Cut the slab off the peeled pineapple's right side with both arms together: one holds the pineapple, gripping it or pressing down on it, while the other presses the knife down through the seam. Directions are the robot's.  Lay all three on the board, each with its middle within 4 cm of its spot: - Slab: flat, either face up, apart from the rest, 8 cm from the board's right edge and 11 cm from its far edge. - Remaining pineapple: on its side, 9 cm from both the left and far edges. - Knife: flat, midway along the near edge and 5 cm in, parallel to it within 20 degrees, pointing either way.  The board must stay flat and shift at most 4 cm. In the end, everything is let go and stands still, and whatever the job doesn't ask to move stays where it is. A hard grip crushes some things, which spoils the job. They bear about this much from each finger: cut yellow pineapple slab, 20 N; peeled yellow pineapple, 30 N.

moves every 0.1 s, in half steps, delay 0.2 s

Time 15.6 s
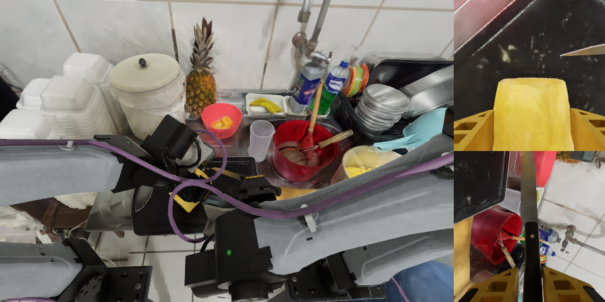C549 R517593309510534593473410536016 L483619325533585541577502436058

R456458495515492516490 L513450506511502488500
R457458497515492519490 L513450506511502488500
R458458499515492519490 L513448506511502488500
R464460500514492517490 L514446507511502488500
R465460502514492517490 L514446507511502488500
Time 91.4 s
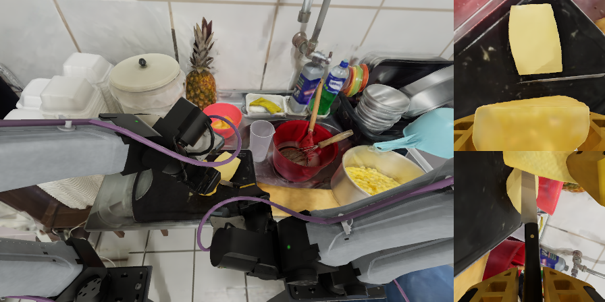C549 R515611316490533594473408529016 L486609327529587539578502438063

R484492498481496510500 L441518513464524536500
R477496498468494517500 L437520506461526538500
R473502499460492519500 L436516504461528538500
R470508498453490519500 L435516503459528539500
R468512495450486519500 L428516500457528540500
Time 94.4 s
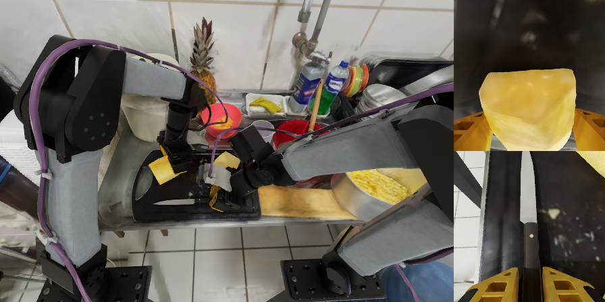C549 R492627316434575499498500600016 L462627344477596486553500415062

R496500486495492511510 L491504487493500504515
R496502483494492509500 L498496494
R498502482493492507500 L500496493
R499502484493492504500 L500496493
R498490489498494504500 L501484494
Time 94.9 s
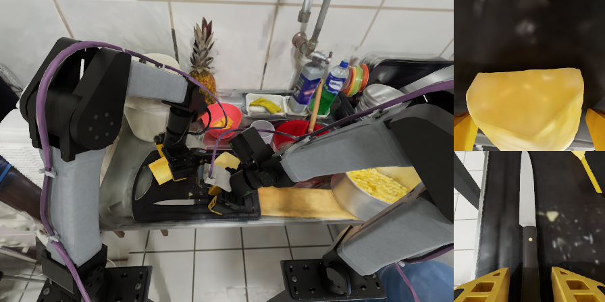C549 R491628315432573498497501600031 L461629343473595483553500415089

R500480493 L502474496
R502454496 L504442499
R503428498 L506410506
R509406503501504497500 L502386506509498489500
R513396513501510494500 L494372499516496485500
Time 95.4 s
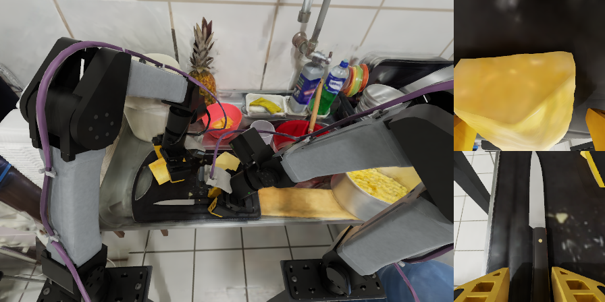C549 R492625314431572494495503600031 L460625341471593479553497415089

R535414513496522486500 L481374479522492476500
R554436512493532478500 L470378472527488465500
R553462508492530477500 L475410476524490467500
R558466512492534474500 L476426471523492466500
R563462518494540473500 L480436470524494460500
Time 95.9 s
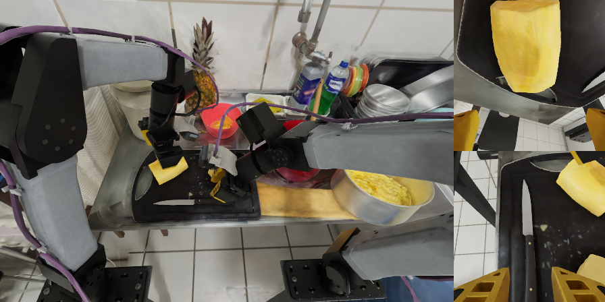C549 R495610316432573501504502600031 L454607338479597488558502419089

R558460522496538476500 L485442474525496462500
R559454523499538477500 L486432486533494459500
R559458521496538476500 L493436493534498461500
R560460518496538476500 L493442493532498462500
R548464514499530481500 L503454501529502468500
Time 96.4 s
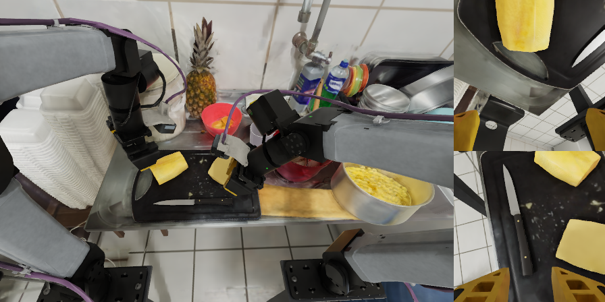C549 R503606319442581509523505597031 L446599329494600494565499424089

R545466511499526481500 L510458508527504472500
R543466510501524483500 L514464510525504476500
R541464511502524484500 L509464511525504476500
R538464511503522486500 L509464511524504479500
R535466510504520488500 L511462512526504481500
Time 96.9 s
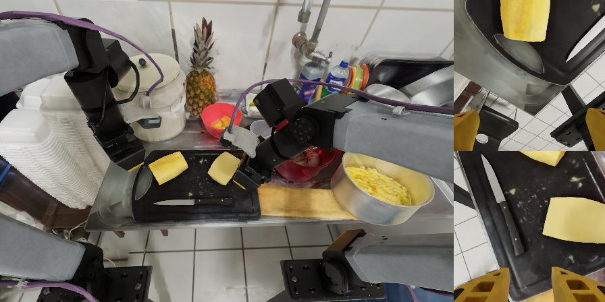C549 R509603321450586514535506593031 L443595327503600499567497426089

R530468509505518489500 L513466513524504482500
R530468509505518489500 L513468513523504485500
R530466509505518489500 L513470513522504486500
R528464510505518489500 L513472513522506486500
R525466509506514491500 L514472514522506486500
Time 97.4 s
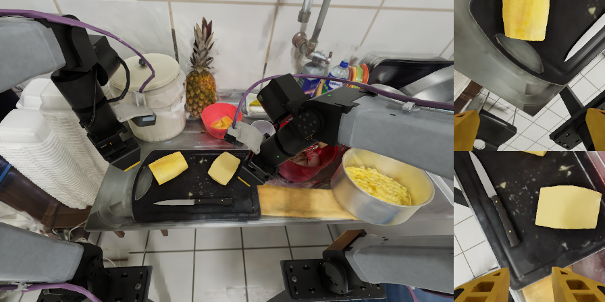C549 R512602322455588516542506591031 L442594326506600501568497427089

R522470507506512491500 L514472514520506487500
R519472504507510493500 L515472516520504487500
R518472505507508493500 L515472516521504488500
R515472504507508496500 L511474517519504490500
R515472504507506496500 L509482518516504492500
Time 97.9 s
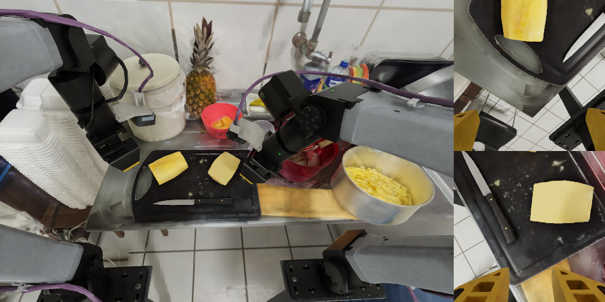C549 R514601323457589517545505589031 L443592326509600503567496426089

R512476504507506496500 L505492518511502495500
R508486502503504498500 L503496515506500498500
R507498500 L501498512
L499498506
L499498506
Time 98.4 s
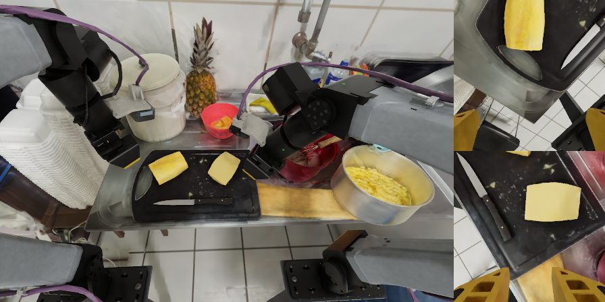C549 R515597323459589521548501588031 L444590327513599509566498425089

hold
hold
hold
L501504497500496500500
L503510491498492501500
L509526475498480501495
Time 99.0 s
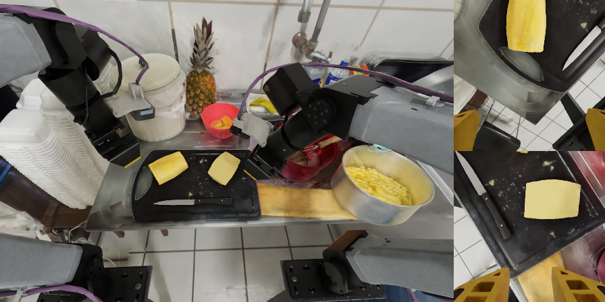C549 R516597323459589521548501588031 L444590327513599510566499425089

L516542458497468502495
L521556441495456503495
L521560438496448505495
L518564440499440506495
L516568441500436507495
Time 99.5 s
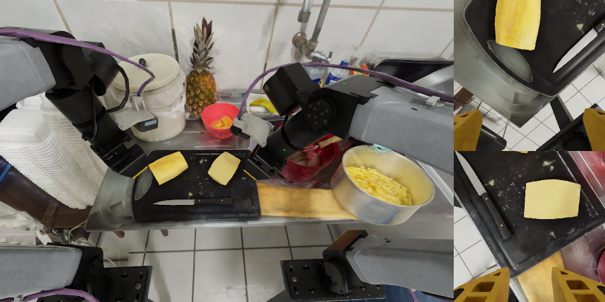C549 R516597323460589521548501588031 L448597320513599509577496436082

L515568442500434507495
L514568445498432508495
L511566447500430507495
L511568447501428509495
L508564451501432509495
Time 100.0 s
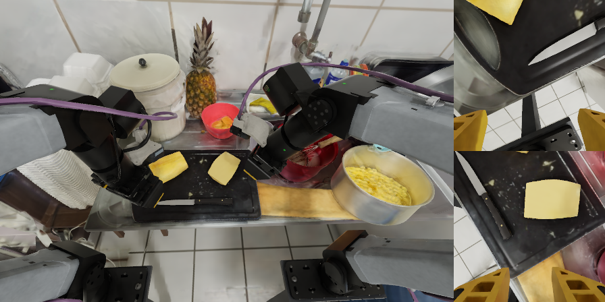C549 R516597323460589521548501588031 L454609306508599509593495464073

L506560455504434509495
L500556471506444508495
L494552480506454508495
L488552496507468507495
L487556502507480507495
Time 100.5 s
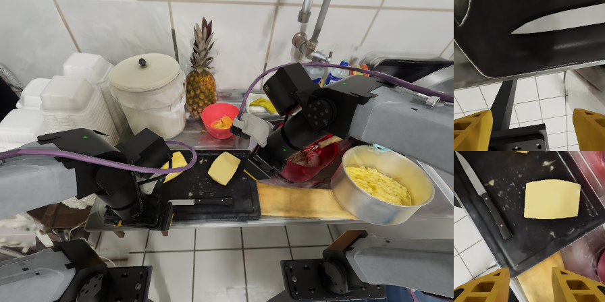C549 R516597323459589521548501588031 L458620296503600507600497494064

L486558504506488508495
L486558504507492510495
L487546506507496510495
L487536506507498510495
L487524509506500508495
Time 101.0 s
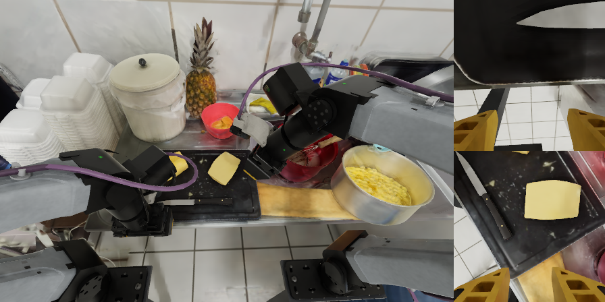C549 R516597323459589521548502588031 L458629296503600508600497502055

L482520509504500509495
L477516513504502509495
L474516515503506512495
L474516519502508511495
L476514521501512512495
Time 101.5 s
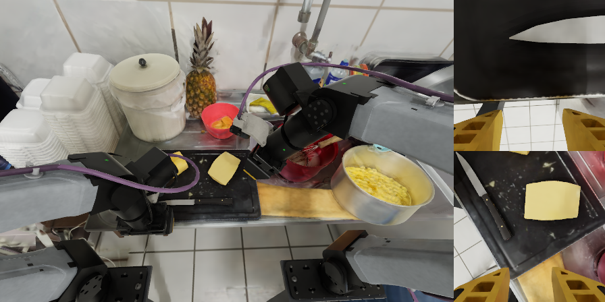C549 R516597323459589521548502588031 L459630299504599510600496503046

L478510524502512511495
L486506529504514509495
L490504535506514506495
L490502540508514504495
L492502542509514503495
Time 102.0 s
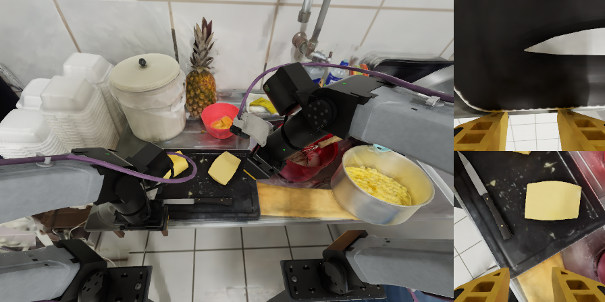C549 R516597323459589521548502588031 L456632301501600506600499499037

L495504539509512503495
L499502532509510503495
L500502526511508502495
L502500513511506502495
L501498502511506502500
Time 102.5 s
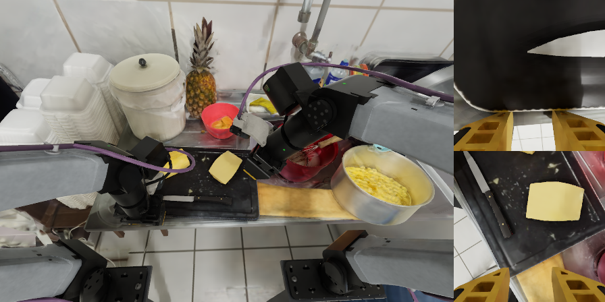C549 R516597323459589521548502588031 L455632304501600506600499495028

L501492487509504503500
L498488475509504503500
L493474471504500507500
L483462471499498510500
L474436472494496513500
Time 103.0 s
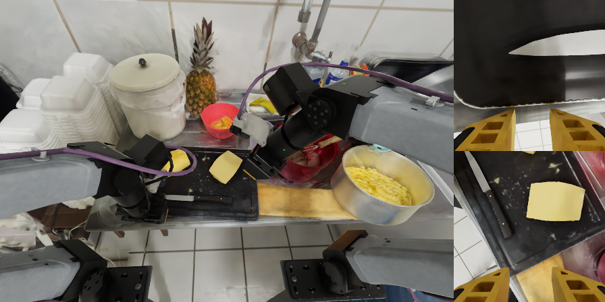C549 R516597323459589521548502588031 L458628305507599514599495491025

L477406479494496513500
L477400487498502511505
L471412486497506514505
L465436494500518514518
L464446507504528514515
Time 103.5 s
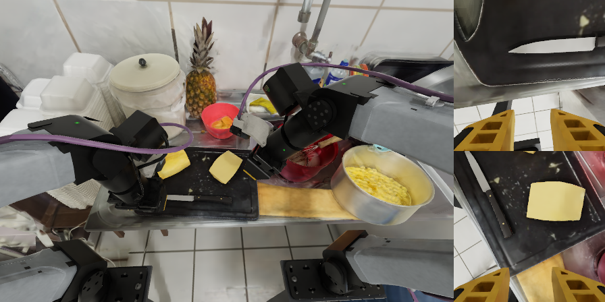C549 R516597323459589521548502588031 L460610306509598517599493491029

L466446528511540509525
L473442539516548506518
L480438547519554504527
L489440545518558502518
L494452538514556503520
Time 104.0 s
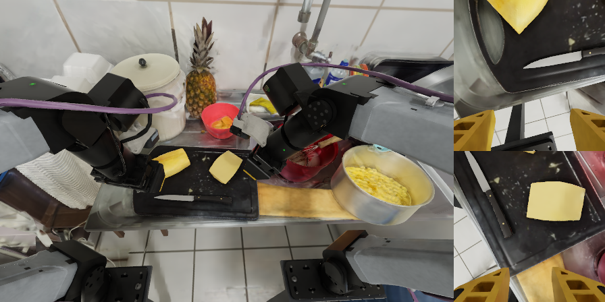C549 R516597323459589521548502588031 L455597315511596527596496474070

L497462531511552502512
L501478516507540503509
L502488506502530503500
L503498498498520501500
L501502494497512502500
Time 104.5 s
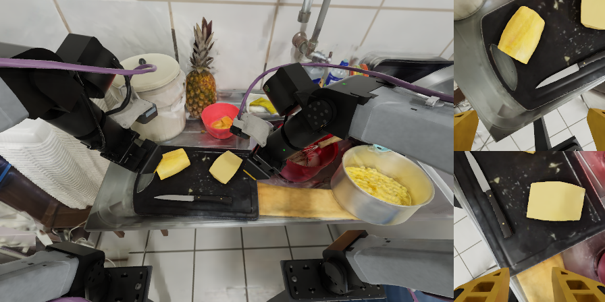C549 R516597323459589521548502588031 L454589322519593533587500451092

L500504493496508501500
L500504493496506501500
L500504493494504502500
L500504493494502502500
L500504493
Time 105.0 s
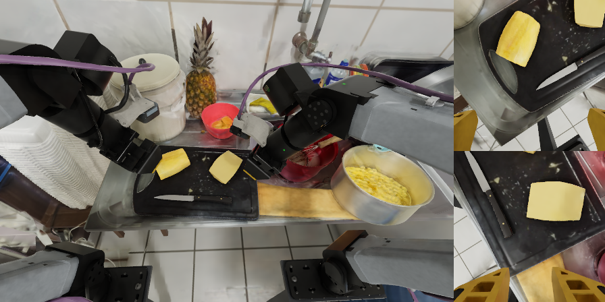C549 R516597323459589521548502588031 L454588322520593532585500447092

L498504494
L499502496
hold
hold
hold
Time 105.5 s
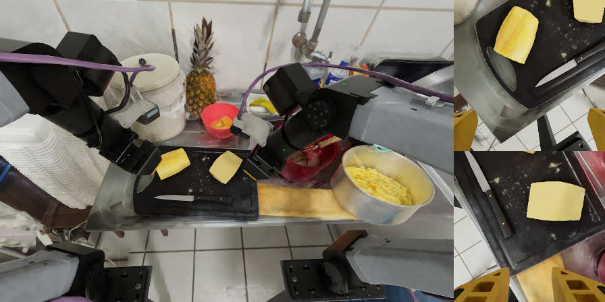C549 R516597323459589521548502588031 L454589321520593530584499446092

hold
hold
hold
hold
hold
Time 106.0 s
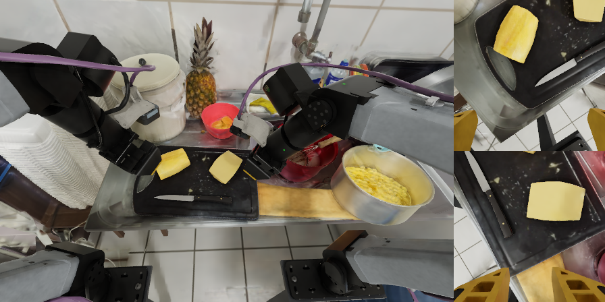C549 R516597323459589521548502588031 L454589321520593530584499446092

hold
hold
hold
hold
hold
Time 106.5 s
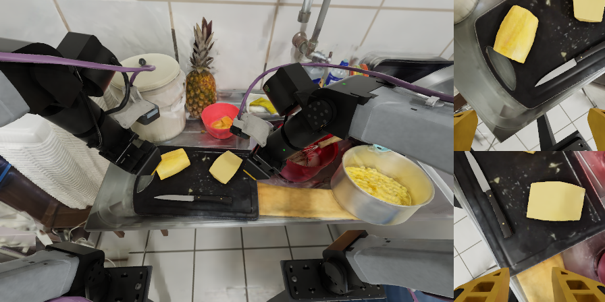C549 R516597323459589521548502588031 L454589321520593530584499446092

hold
hold
hold
hold
hold
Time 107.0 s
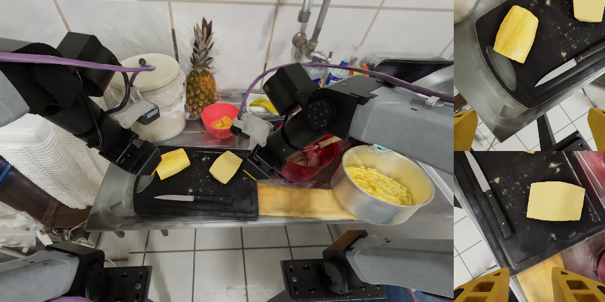C549 R516597323459589521548502588031 L454589321520593530584499446092

done
